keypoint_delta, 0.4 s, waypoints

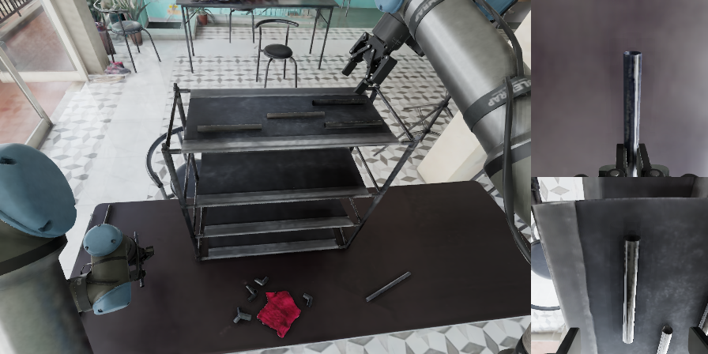R 237 335 622, -42 91 -6, 13 0 -99, 87. L -376 880 370, -9 97 22, -92 0 -40, 11. Camera 945, 4 75 66, 100 -6 0

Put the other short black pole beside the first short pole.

R499500500501500504503500495 L659477368527501507510501486
